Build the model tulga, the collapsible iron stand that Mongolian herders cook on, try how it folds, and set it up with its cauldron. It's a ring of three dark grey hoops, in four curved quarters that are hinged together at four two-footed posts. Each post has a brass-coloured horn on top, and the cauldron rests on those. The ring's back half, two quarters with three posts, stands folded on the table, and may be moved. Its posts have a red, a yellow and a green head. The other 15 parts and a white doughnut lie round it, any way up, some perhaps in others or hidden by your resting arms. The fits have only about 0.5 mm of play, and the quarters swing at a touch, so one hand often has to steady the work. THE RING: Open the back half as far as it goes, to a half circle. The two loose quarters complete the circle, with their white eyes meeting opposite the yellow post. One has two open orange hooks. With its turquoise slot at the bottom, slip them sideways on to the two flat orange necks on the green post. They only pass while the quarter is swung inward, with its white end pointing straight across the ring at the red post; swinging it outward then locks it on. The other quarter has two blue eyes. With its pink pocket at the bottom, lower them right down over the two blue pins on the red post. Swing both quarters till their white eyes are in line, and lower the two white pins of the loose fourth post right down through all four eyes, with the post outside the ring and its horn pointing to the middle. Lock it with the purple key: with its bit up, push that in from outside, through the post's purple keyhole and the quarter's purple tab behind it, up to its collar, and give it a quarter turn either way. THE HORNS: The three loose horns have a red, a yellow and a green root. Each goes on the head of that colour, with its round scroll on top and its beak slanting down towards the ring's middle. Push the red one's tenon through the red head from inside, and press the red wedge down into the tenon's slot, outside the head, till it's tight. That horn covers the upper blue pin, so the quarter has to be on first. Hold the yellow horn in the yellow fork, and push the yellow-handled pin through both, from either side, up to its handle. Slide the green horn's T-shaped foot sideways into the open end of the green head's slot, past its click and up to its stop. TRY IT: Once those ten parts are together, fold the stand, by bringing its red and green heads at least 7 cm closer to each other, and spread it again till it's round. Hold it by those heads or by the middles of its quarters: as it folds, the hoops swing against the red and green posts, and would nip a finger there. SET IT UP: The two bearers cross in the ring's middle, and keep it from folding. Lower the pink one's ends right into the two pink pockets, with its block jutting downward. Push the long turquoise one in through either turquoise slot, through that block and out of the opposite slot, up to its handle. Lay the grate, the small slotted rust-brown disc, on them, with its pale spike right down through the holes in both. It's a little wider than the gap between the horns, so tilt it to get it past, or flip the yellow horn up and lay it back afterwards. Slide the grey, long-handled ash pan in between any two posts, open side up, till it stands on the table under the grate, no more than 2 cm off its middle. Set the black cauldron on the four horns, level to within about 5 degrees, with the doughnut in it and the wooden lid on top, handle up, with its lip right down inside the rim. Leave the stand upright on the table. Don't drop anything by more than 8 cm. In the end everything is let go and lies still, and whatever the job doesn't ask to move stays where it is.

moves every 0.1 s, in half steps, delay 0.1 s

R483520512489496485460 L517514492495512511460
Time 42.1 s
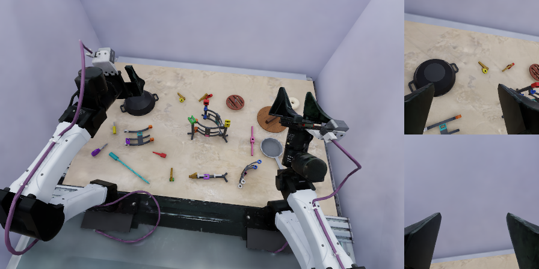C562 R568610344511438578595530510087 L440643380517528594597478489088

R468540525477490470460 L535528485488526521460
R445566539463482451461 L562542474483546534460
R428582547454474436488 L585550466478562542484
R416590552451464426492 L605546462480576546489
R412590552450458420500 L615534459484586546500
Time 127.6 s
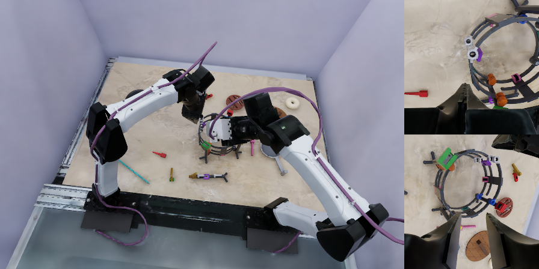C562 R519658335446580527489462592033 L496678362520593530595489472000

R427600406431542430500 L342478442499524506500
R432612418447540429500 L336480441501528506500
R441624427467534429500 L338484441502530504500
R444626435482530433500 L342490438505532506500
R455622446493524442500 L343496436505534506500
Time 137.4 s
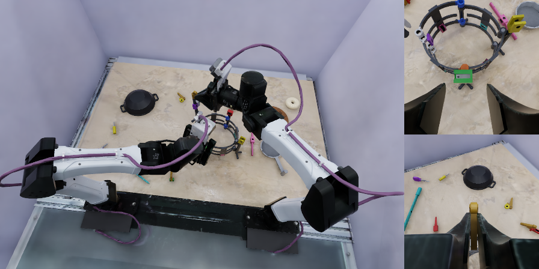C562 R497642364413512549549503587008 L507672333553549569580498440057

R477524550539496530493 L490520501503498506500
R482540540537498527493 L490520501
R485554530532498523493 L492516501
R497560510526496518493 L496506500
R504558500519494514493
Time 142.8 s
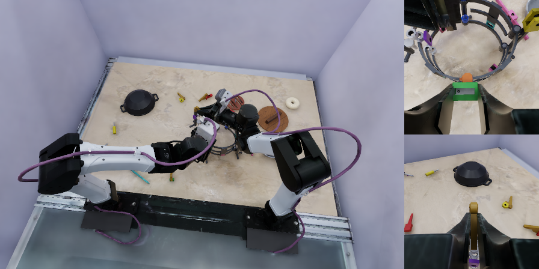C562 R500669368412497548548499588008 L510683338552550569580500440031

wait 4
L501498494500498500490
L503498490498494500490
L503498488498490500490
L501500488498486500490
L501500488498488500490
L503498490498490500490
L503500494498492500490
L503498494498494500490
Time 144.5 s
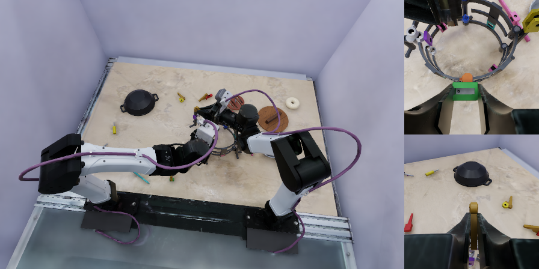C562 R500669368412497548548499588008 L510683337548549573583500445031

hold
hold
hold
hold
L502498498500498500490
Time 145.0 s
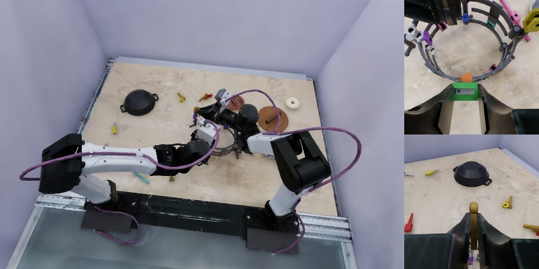C562 R500669368412497548548499588008 L510683337547550572584500445031

L503498494500496500490
L505500491500492500490
L505500489500490500490
L503500492500492500490
L502500496
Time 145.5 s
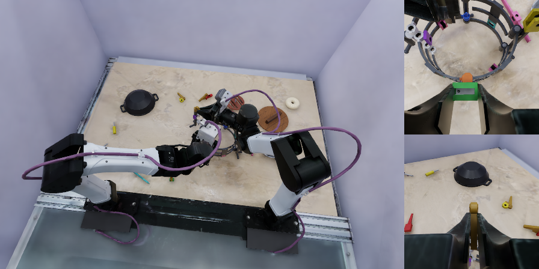C562 R500669368412497548548498588008 L511683336544550574586500448031

L500500498
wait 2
R504498496498500498493
R507496491
R511494487496498496493
R512492483
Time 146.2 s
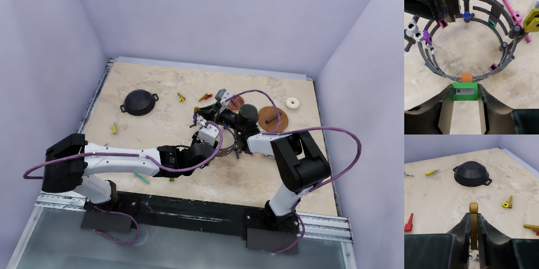C562 R500670368412498548548499588008 L511683335544551574586500449031

R514484481496498496493
R512482477
R508488481498496498493
R505500486
R503510492
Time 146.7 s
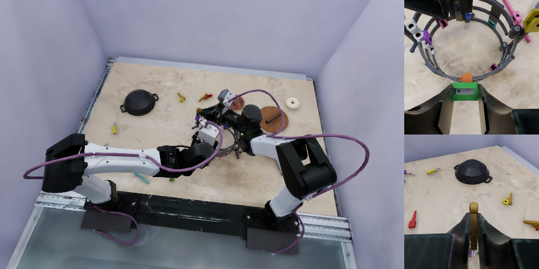C562 R502668366412498548548500588008 L511683335544551574586500449031

R501512492
R501508494
R500504496
R500502496
hold
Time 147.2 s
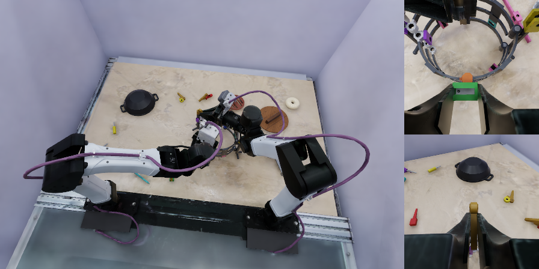C562 R503669366412499548548501588008 L511683335544551574586500449031

hold
hold
hold
hold
hold
hold
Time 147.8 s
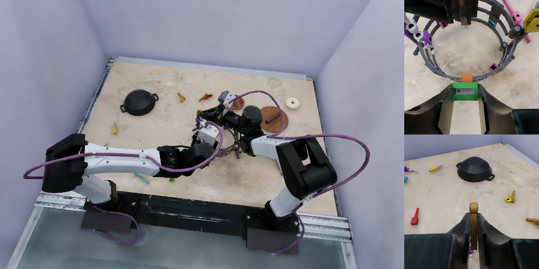C562 R503669365412499547547501588008 L511683335544551574586500449031

hold
R500504502
R500506502
R500508500
R500512500
R500514500
R498514502498498498493
R498512502
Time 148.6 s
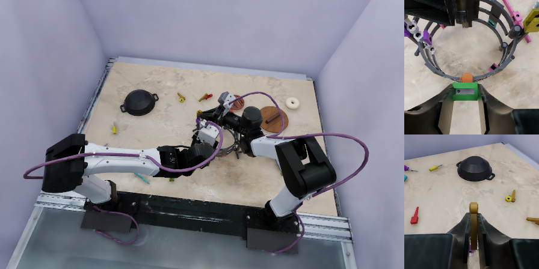C562 R503671365412500547547500588008 L511683335544551574586500449031

R498510502
R498510502
R498510502
R498508502
R498508502
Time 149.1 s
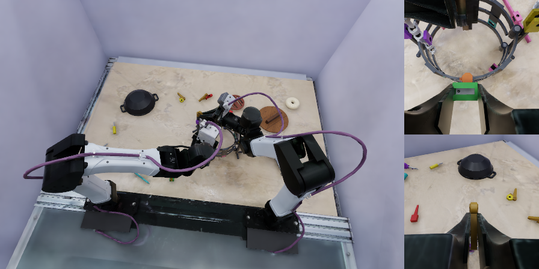C562 R502672365411500546546500589008 L511683335544551574586500449031

R498506502
R498506502
R498506502
R498506502
R498506502
R500504502
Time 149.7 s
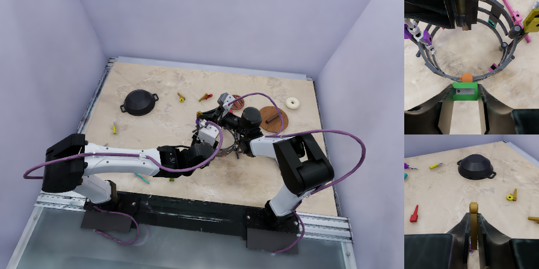C562 R502672365411500546546500589008 L511683335544551574586500449031

R500504502
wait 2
R500504498
R498504496
R499502494
R499502490
R499502488
R499502486
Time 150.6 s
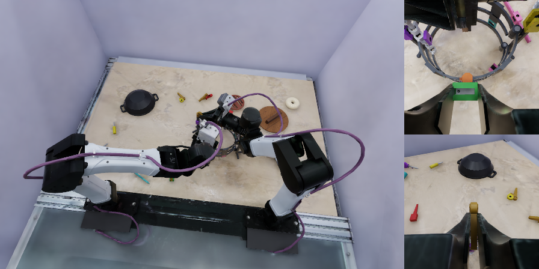C562 R502673365411500546546501589008 L511683335544550574586500449031

R501498488498502500493
R501500486
R501498488
R501496490
R501494492
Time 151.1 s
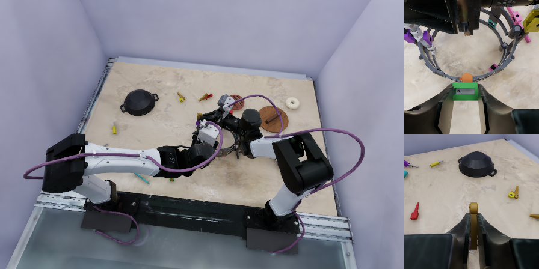C562 R503674364411500546546501589008 L511683335544550574586500449031

R501494492
R501494492
R501494492
R501494494
R500494496
R500494498
R500496500
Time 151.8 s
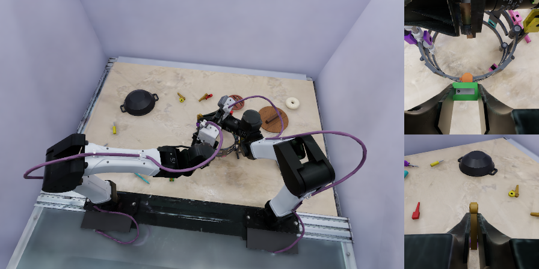C562 R503674363412501547547501588008 L511683335544550574586500449031

R500496500
R498496500
R498496500
R498496500
R498496500
R498496500
R498496500
R498496500
R498500498
R498504496502498502493
R498508496
R498512496
R498516498
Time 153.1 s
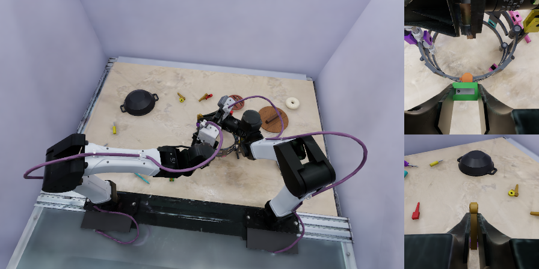C562 R503674363412501547547501588008 L511683335544550574586500449031

R496520498
R496526500
R496532500
R496528500
R498522498
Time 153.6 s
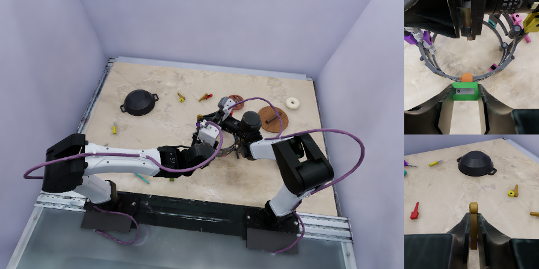C562 R503675363412500547547501588008 L511683335544550574586500449031

R498516498
R498516498
R498516498
R498516498
R498514498
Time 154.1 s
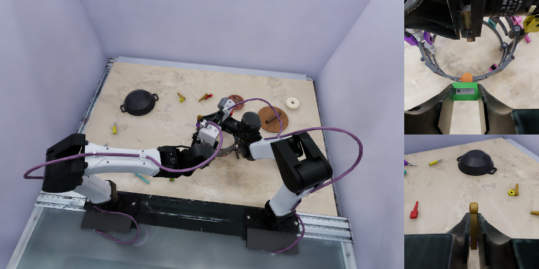C562 R503676363412500547547501588008 L511683335544550575586500449031

R498512498
R498510498
R500510498
R500510498
R500508498
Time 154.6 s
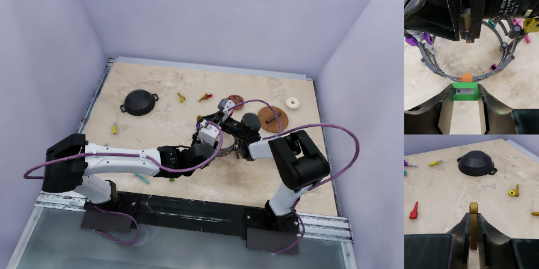C562 R503677363412499547547501588008 L511683335544550575586500449031

R500504498
R500504498
R500504498
R500504498
R500504498
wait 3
R500502498498498498527 L498500500500500500527
R500502498498498498527 L498500498500500500527
R500502498498498498524 L498500498500500500526
R500494500 L494504499
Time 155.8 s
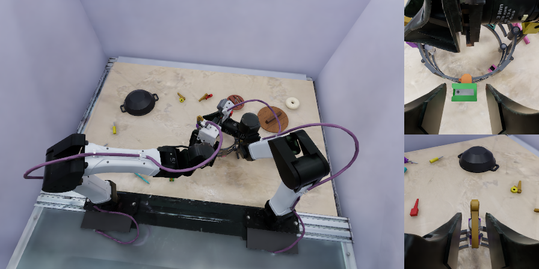C562 R503679363411502546546502589034 L511683335544550575586500449057

R508486497 L487500493
R516482497 L483494490498500504500
R523480492 L481484486
R525478488 L478482482499498506500
R539474484504500502500 L470476475499498508500
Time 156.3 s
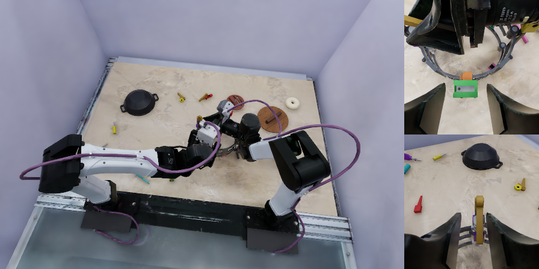C562 R504679360411502545545503589034 L510681334545549574586499448057

R546472480 L463470471499496510500
R558474476500500500500 L457460468499496510500
R562476474498502500500 L453452470499494512500
R558482478490508497500 L422472483497492530500
R552488481483514494500 L391496498497490549500
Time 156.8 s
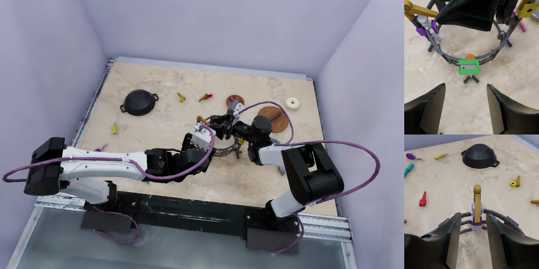C562 R513674357411502546546503589034 L504675327544553573585503447057

R548488481477520488500 L348522508488490567500
R550490479473524486500 L320538511481492580500
R558496478468528483500 L306540514471496579500
R562500480468532483500 L308542508463502574500
R565502482466532481500 L310546504454510565500
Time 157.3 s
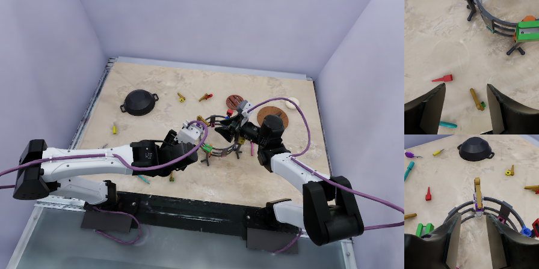C562 R521669350417513554555509583034 L477679331518571568583526451057

R565494484468532479500 L309556498449516557500
R567486486470534477500 L315560495446520547500
R571484481468534477500 L327556494447522535500
R574490473465534473500 L349550492450524521500
R579494468463534471500 L365546493455526512500
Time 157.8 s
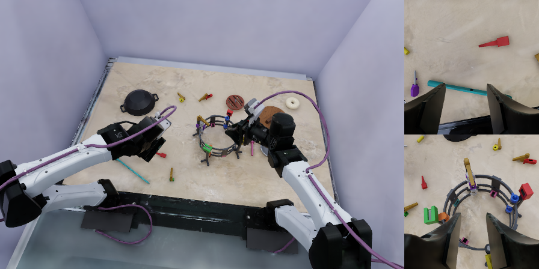C562 R529665346427529562567513573034 L446686335502586551578530446057

R585498462461534468500 L381542491460528502500
R590498455459536466500 L393540490464528497500
R598502449454536462500 L399538491469528491500
R601504442452536458500 L405538495475528486500
R610510435447534453500 L403540497478524480500
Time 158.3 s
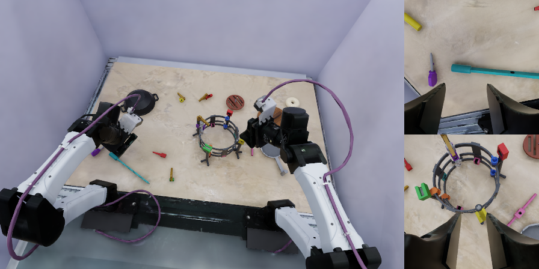C562 R544662339449557565583513554034 L417693338501594535579520442057

R618518431441532449500 L402542501484522475500
R618528433439528449500 L404538505489518471500
R616532435439526451500 L407532513497516470500
R594530451452520462500 L423518517504510474500
R573526467463514471500 L434504522510504479500
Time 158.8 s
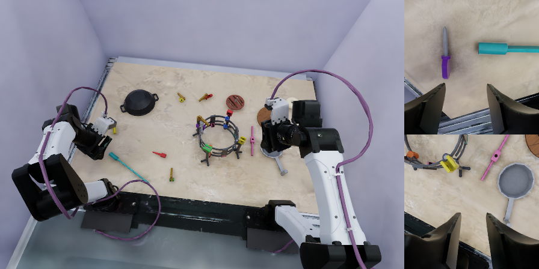C562 R561664331475583550592505538034 L396702335512596524582504443057

R548514481478510482500 L466496521509506485500
R529502493489506489500 L489492515507508487500
R520492500497504492500 L505490514505508489500
R514490505501504494500 L509488511505506489500
R513490507502504496500 L509488509503504490500
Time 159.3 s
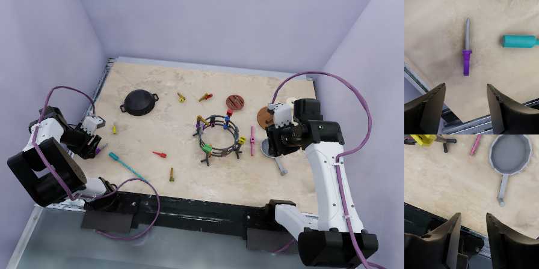C562 R567668326484591539594501535034 L389703337516595527582502443057

R513490509502504496500 L509488507503502490500
R511490507 L509490505501502490500
R509494505 L510498497497500492500
L511502491495500494500
L509502491
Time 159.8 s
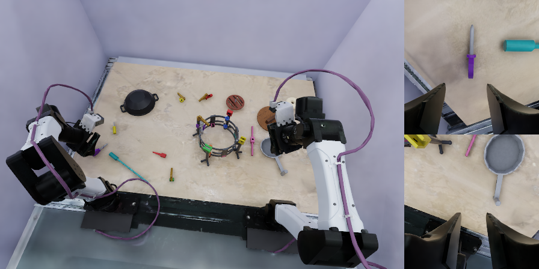C562 R569666327486591540594499533034 L389701339519594529581501442057

L505502493
L502500496
hold
hold
hold
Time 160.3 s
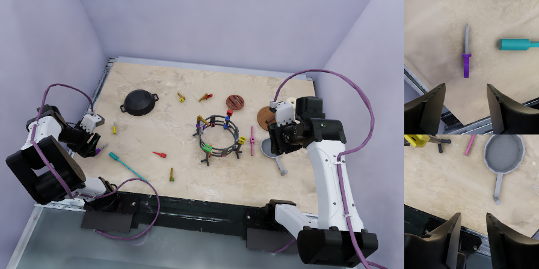C562 R569666327487591540594499533034 L390702338520594528581500442057

hold
L500520500506502497478
L500534500510504495478
L500542500511506493483
L502536500510506495500
L501524506508506497500
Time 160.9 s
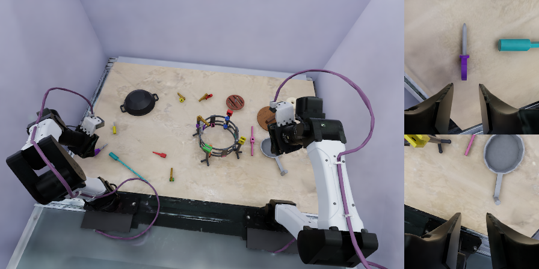C562 R569666327487591540594499533034 L390705337523593530581499441035

L501516506506504499500
L502514504
L502520500
L504526498
L504530498
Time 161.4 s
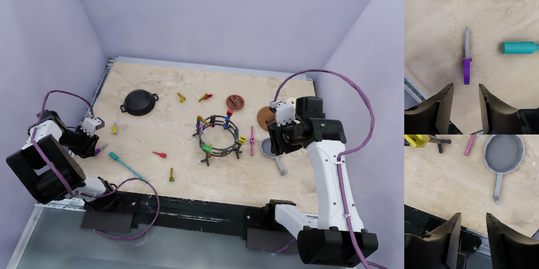C562 R569666327487591540594499533034 L390706338523592532580501440035

L500528500
L500528500
L500528500
L500528500
L498528500
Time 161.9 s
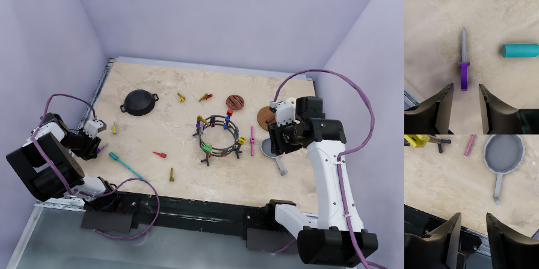C562 R569666327487591540594499533034 L390710338524592532580500440035

L498526500
L498520500
L500514500
L500510500
L502508498
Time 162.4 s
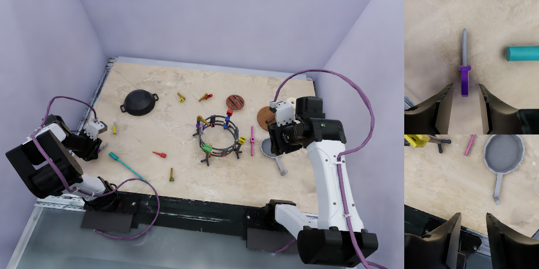C562 R569666327487591540594499533034 L390712338523592532580501440035

L502508496
L504508496
L502508496
L502506498
hold
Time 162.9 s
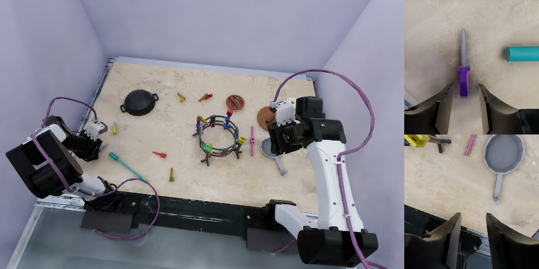C562 R569666327487591540594499533034 L390713338524592532580500440035

hold
hold
hold
L500500500500500500465
L500500500500500500465
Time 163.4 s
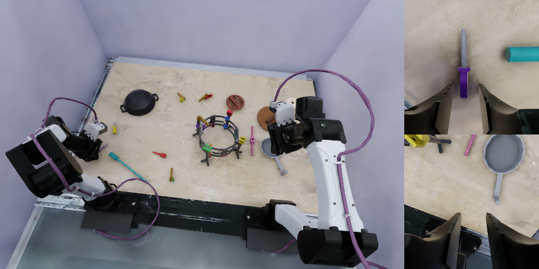C562 R569666327487591540594499533034 L390713338524592532580500440023

L500500500500500500478
L500500500498500500494
L500500500498500500494
L500500500500500500494
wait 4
R476486504501506508505 L506478495498500496494
R451474509500512518505 L513458491495500492494
R408452523501516530500 L538436502507504489494
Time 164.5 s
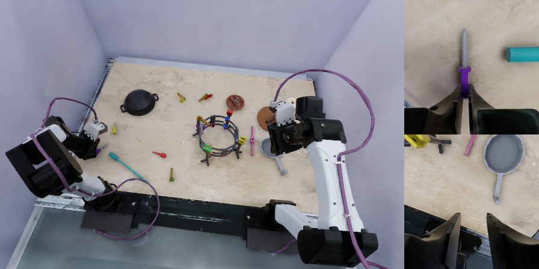C562 R568665328486590541595500532038 L391713337525592531580498440008

R374440530500518540500 L560416517521508488494
R345436535496516547500 L603404529539518482494
R333438538493518551500 L641402531548524473494
R323444543489516555500 L669408526547532463494
R318448549487516557500 L680416515542536454494
